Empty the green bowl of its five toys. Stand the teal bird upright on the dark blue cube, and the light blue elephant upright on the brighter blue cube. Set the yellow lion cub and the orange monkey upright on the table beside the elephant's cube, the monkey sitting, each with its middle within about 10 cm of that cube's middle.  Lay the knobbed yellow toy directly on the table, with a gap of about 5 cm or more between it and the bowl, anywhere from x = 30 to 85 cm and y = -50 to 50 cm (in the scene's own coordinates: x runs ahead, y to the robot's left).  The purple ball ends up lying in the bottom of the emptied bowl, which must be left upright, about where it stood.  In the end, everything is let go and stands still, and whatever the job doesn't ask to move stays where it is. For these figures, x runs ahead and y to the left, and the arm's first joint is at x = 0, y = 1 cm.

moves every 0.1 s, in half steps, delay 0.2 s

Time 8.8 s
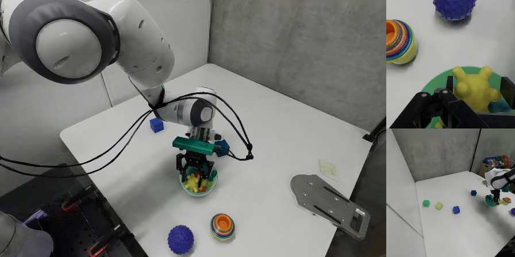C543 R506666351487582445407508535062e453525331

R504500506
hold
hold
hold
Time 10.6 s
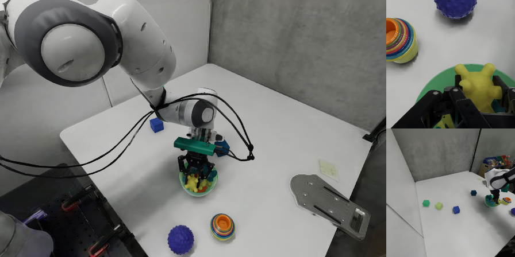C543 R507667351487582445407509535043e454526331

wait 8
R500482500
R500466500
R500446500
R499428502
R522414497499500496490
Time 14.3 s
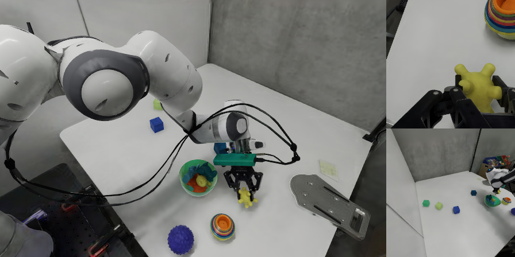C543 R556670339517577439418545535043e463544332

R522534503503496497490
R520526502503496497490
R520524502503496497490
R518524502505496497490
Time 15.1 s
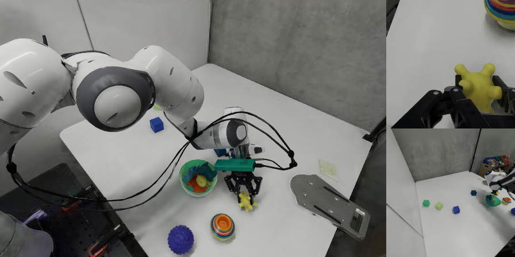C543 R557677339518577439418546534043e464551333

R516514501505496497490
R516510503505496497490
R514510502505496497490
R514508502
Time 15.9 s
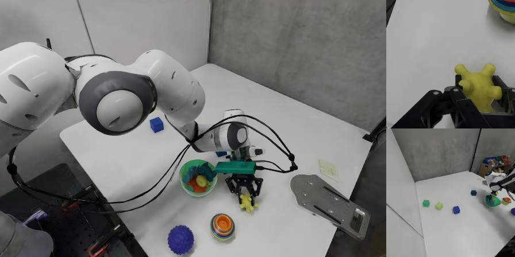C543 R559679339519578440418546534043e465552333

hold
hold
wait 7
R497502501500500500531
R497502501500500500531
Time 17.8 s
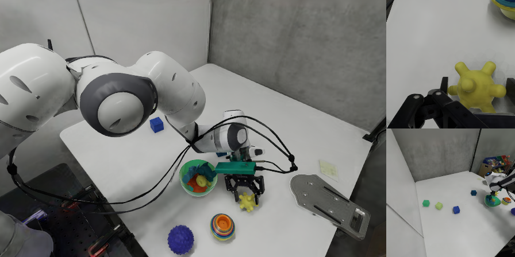C543 R559679340520578441418546534074e465553333

R499498496
hold
hold
hold
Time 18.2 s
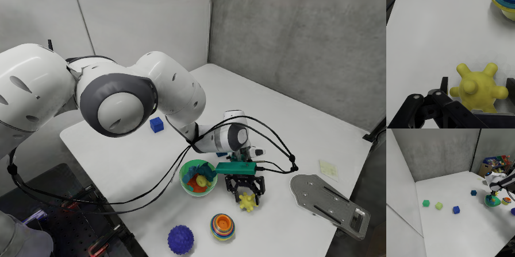C543 R560679339520578441418546534074e465553332

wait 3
R493482515
R489464528
R473438550501500503500
R456418570502502507500
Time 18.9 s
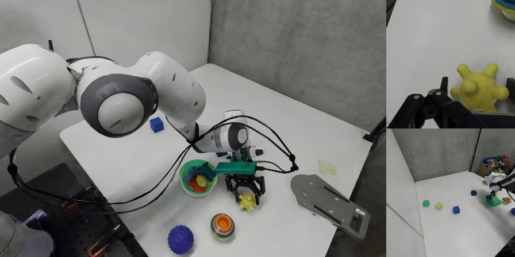C543 R560679339520578440418547534074e465552333

R431402587504504514500
R412394595505506518500
R399394597505506525500
R393398595505504529500
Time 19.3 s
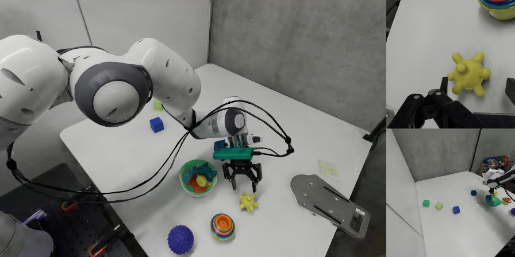C543 R555669349517578440418545535074e462548335

R399416583505504529500
R410430569506502527500
R420444558506502525500
R441460539506502521500
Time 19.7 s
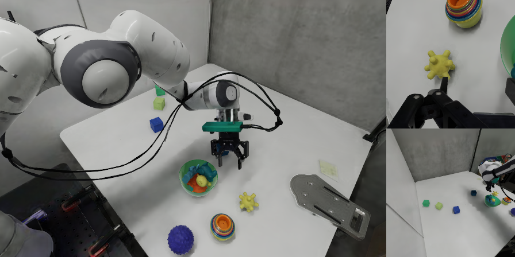C543 R541656364506580440415536539074e457541338

R439466539506502521500
R434466541505502523500
R423464548506502525500
R436468540506502521500
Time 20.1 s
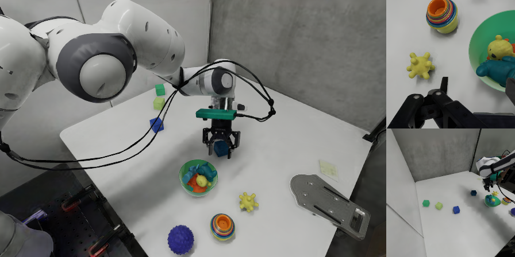C543 R533650370498581441414528542074e455539339

R432476534506502519500
R432486526506502519500
R431492519506502519500
R436494515505500516500
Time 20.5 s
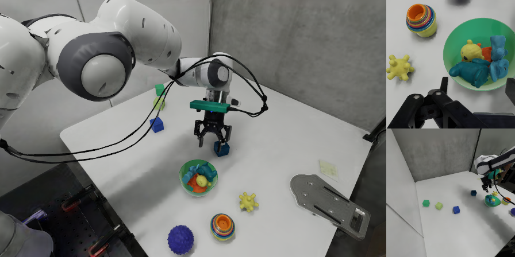C543 R522647377488581443413519545074e454539340

R444494509506500515500
R456498498504500512500
R468502489503500509500
R474502483502498507500
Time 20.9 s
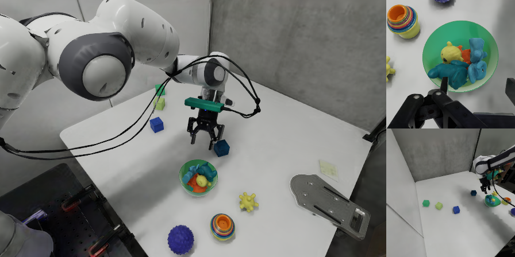C543 R514648380482581445412512547074e454538340

R478504482503498505500
R480506483505498504500
R482506484505498504500
R486506485506498502500
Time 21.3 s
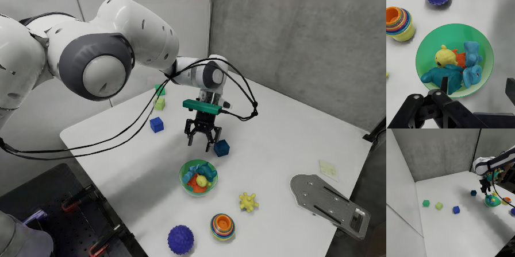C543 R512650379480580444412511547074e454538340

R489502490506498502500
R492498493508498501500
R495494496508498501500
R495492496508500501500
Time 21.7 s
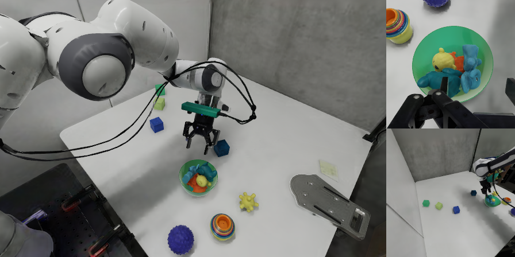C543 R510652378479580443412510546074e454538340

R495492496506500500500
R495494496506500500500
R491494495
R490498492
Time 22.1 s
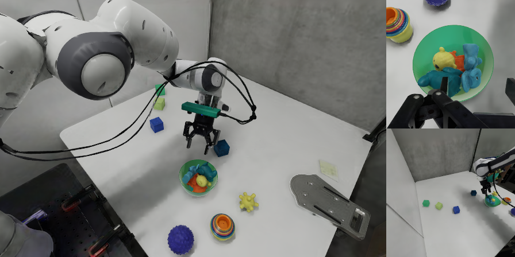C543 R511652378480581444412510547074e454537340

R490502492
R493504496
R496506499
R499504502
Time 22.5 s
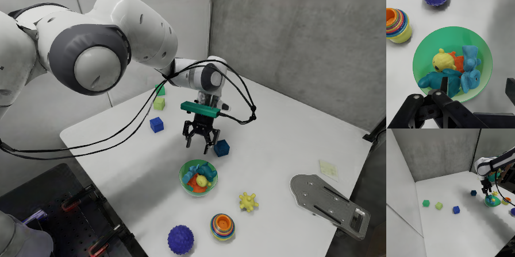C543 R510651377480582446412509547074e453534339

R501502503
R503502503
R503500503
R504500501
R504500501
R504500501
R503500503
R503500503
R503502503
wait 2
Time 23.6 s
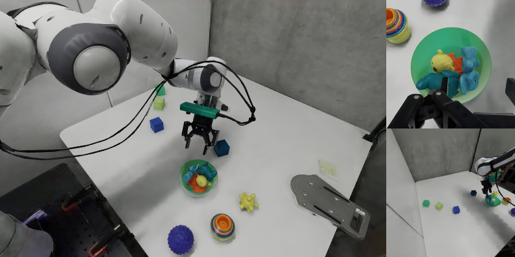C543 R509651377479582446412509547074e453534339

hold
hold
R495526484501498503460
R487546468506496502460
R488546467506496502462
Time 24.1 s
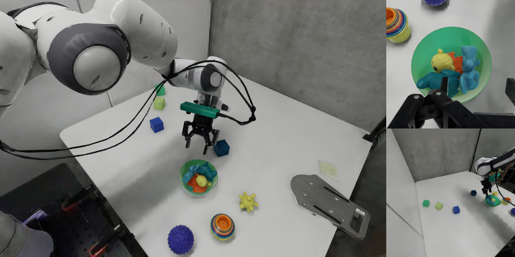C543 R510651377479582446412509547072e453534338

R484550459504498501472
R481542460502498501482
R482538465500498500491
R485528470
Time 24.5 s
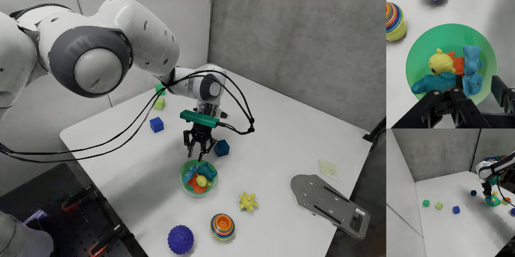C543 R509658374479583448412506546037e454535337

R488524473
R492522474
R494520475
R497514478
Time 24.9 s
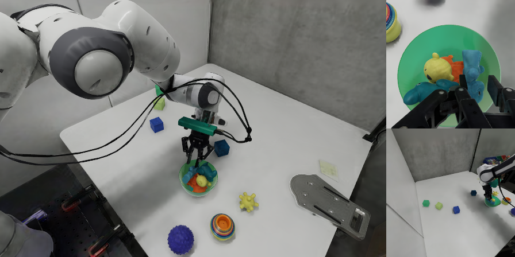C543 R507663371478583448411505546033e455535337

R499514479
R499514479
R499516479
R497516476
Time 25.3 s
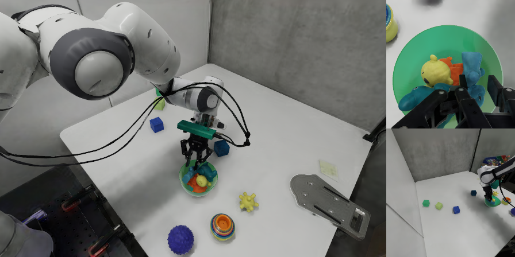C543 R506665369477583448411505546033e455535336

R499512479
R501508479497498495500
R504504482497498495500
R505500485497498495500
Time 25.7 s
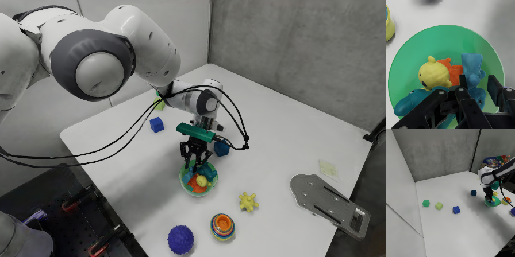C543 R505667368477583449411504546033e456535336

R505500485497498495500
R505500485497498495500
R502500486
R499496491
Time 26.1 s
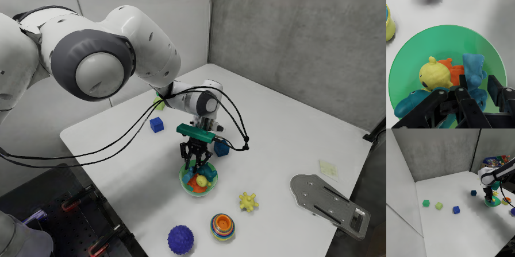C543 R505668367478583448411505546033e456535336

R497494495
R496492499
R498492499
R497492501
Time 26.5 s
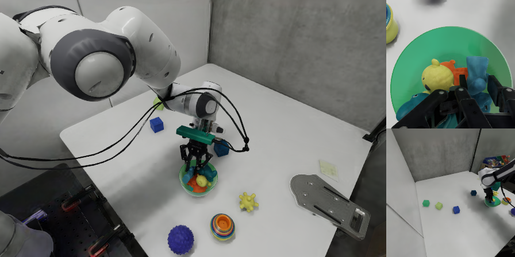C543 R506669366479583448411506545033e456535336

R499496502
hold
hold
hold
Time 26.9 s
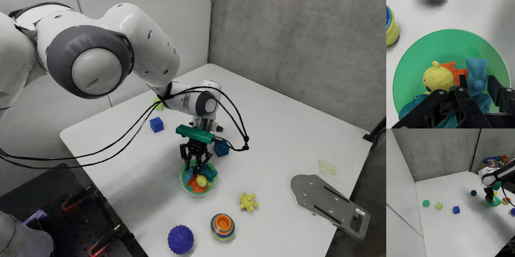C543 R506667366479583448411507546033e455534336

hold
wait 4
R502502501500500500467
R500502500500500500467
R502502501500500500470
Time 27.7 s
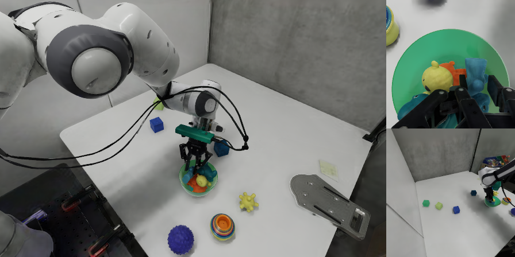C543 R505667366479583448411507545031e455534336

R502502501500500500480
R500502500500500500489
R499502502500500500491
R499502502500500500491
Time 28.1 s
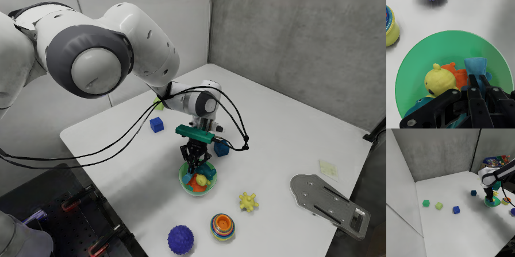C543 R506667366479583448411507546009e455534336

R499502502500500500491
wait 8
R499484502
R499468502
R500446500
R500424500
R498386499
R492356493
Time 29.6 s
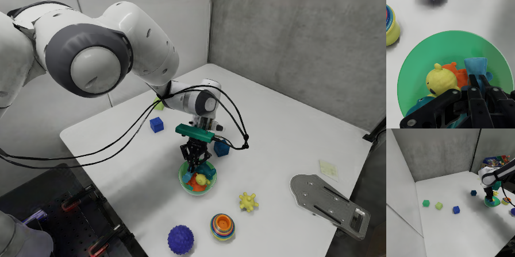C543 R506666367480583448411507545009e455532336

R475364513500504487491
R456384530501506471491
R438414543501510458491
R431436549502510450491
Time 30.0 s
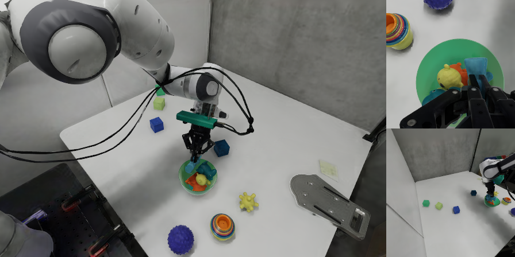C543 R508653369482584448412510546009e452526334

R434452548503510446491
R441460544505512445491
R449464540509514446491
R453466539513514447491
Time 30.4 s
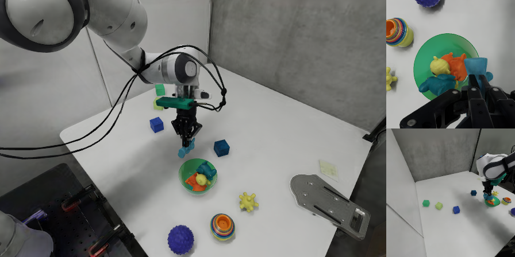C543 R499644381502587450420531551008e440516335

R457470541515514448491
R457472543516514446491
R458476545517512447491
R457478547519512447491
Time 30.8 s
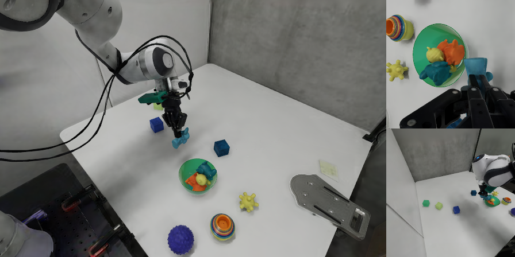C543 R492642391522586455435548559008e431511338

R457482549523512449491
R458482550525512449491
R460484550526510452491
R464488551528510452491
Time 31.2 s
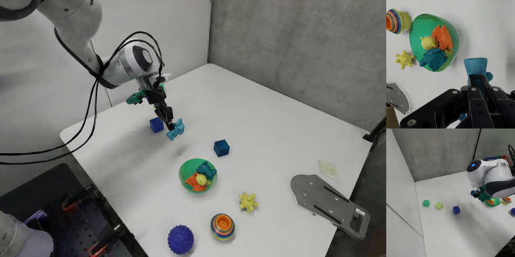C543 R485641401542582461453557567008e423510341

R465494554530510453491
R467500556530510453491
R466506558532508454491
R467510561532506454491
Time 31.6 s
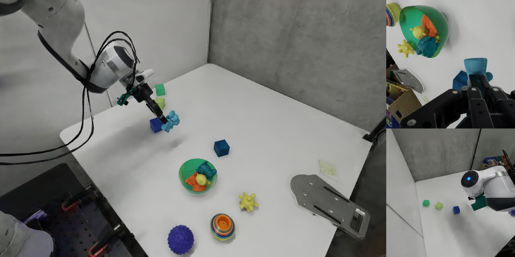C543 R477640410560574470470555578008e415511344

R470512566534506454491
R473510569534506454491
R474512572536506455491
R476512572536504453491
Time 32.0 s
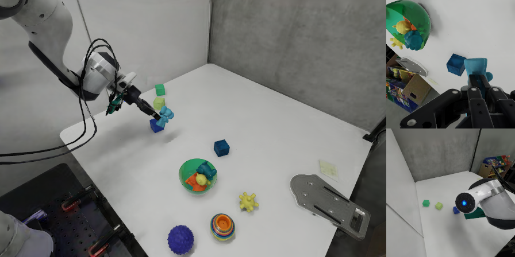C543 R470643419574564481483545588008e407515350

R476516574538502454491
R475520576538502454491
R473526575540500456491
R475528576539500458491
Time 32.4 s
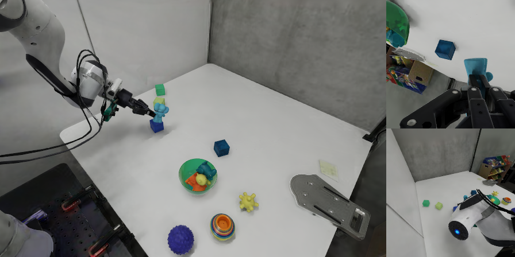C543 R464646428584553490491532594008e400522355

R487518559530500468491
R491518552524498472491
R495514547521498475491
R498512544520498477491
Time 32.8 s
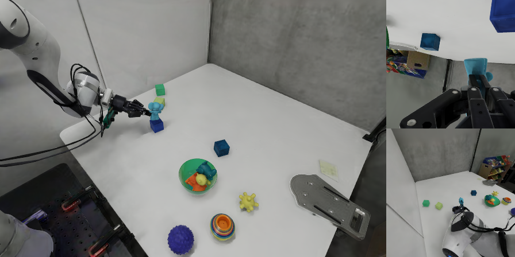C543 R457652437593538500494514599009e391534361

R498510537518500478491
R502504526512500483491
R505504518509500486491
R508502513506500489491
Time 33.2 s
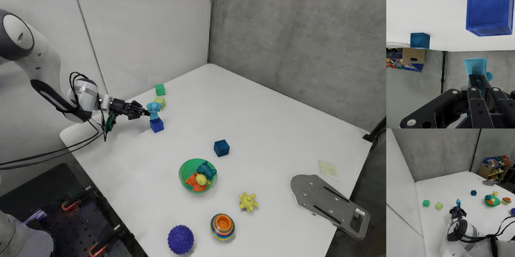C543 R455657443596529506493503600009e387544364

R510502509503502490491
R510502509502502492491
R508504507501502492491
R506504506501502492491
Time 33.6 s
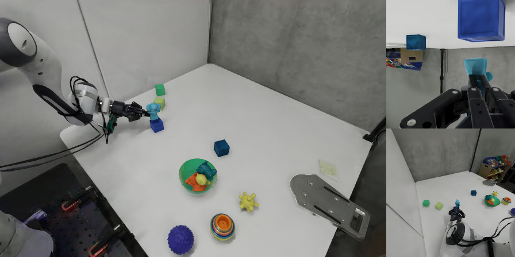C543 R454660445596526507492499600009e385548365

R507500504501502492491
R508496502501502492491e489518501
R508490502500502494491e489512501
R508488501500502494491
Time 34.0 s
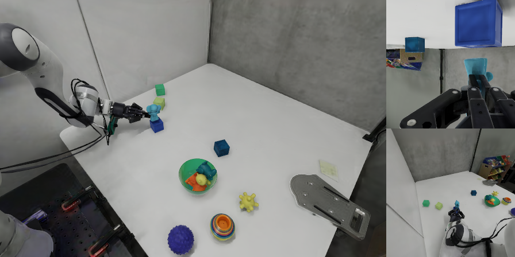C543 R454662446596525508492499600009e385551366

R506490500
R507492498
R506494496
R506496496
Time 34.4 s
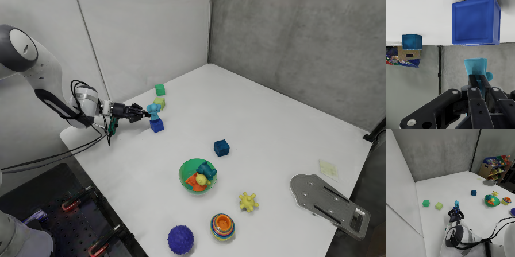C543 R454661447597523509491498600009e384552366

R501496496
hold
hold
hold
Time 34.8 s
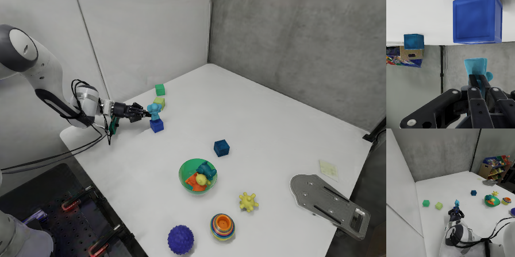C543 R455661446597523508493497600008e384552366

hold
hold
hold
hold
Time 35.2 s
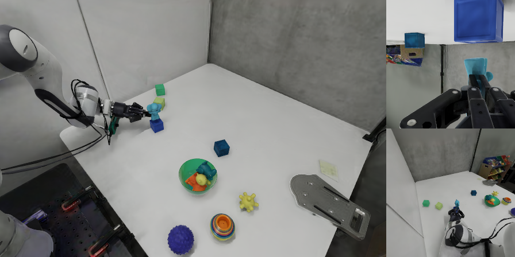C543 R455660446597522507493498600008e384552366

R504508501504500501491
R507514504508500502491
R507516504508500502491
R509520505510500503491
R507524504508500502491
R507522504507500504491
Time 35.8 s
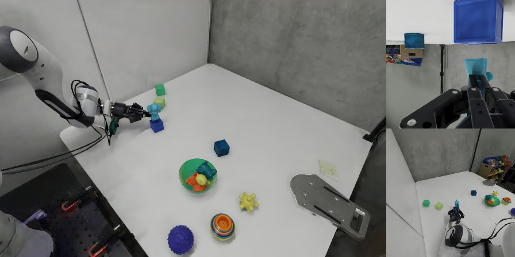C543 R455661446597522507493498600008e384553366

R507524504507500504491
R507524504507500504491
R507520504507500504491e496514501
R508516502507500504491e494512500
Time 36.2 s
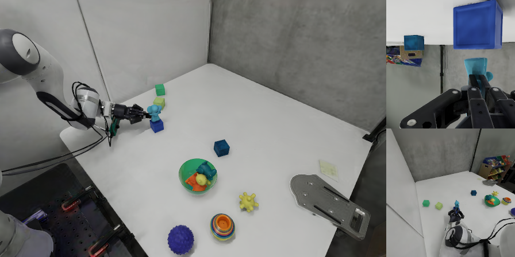C543 R455663446597522508493498600008e383555366

R507512504507500504491
R502510507505498504491
R500510506505498504491
R500510506505498504491
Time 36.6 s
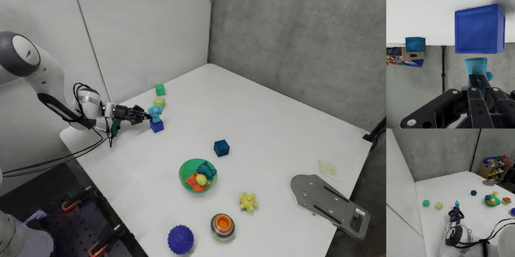C543 R456664446597522507494497600008e383557366

R503506505505498504491
R501504503
hold
hold
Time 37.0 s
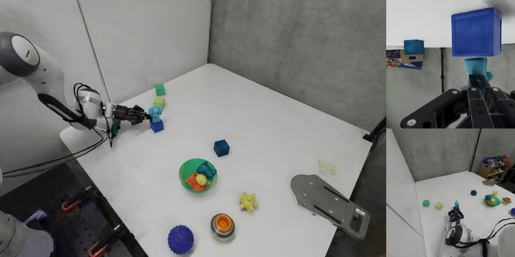C543 R456665447597523508493496600008e383557366

hold
hold
hold
R501500498500500500531
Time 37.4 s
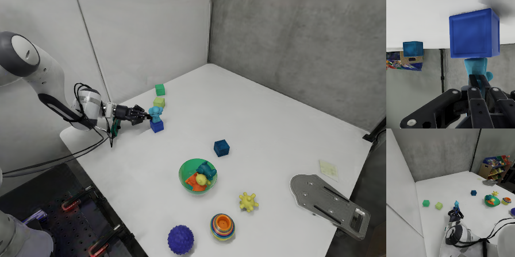C543 R456666447597524508493495600008e383557366

R501500498500500500531
R501500498500500500530
R501500498498500499521
R501500498498500499512
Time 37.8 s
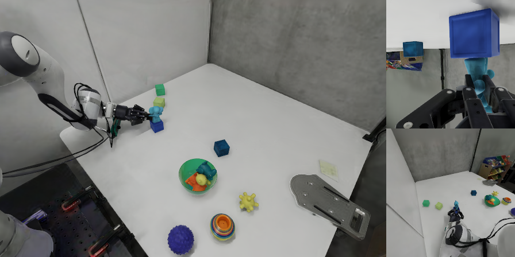C543 R456666447597524508493494600023e383557366

hold
hold
hold
hold
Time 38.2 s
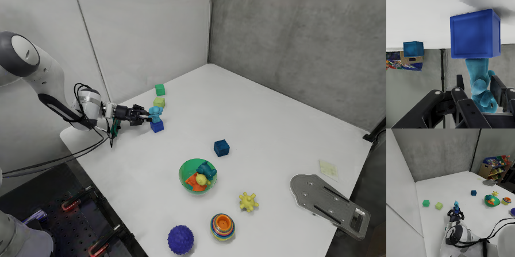C543 R456666447597524508493495600040e383557366

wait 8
R478492497
R457488496
R431480492499500502500
R414472486498500506500
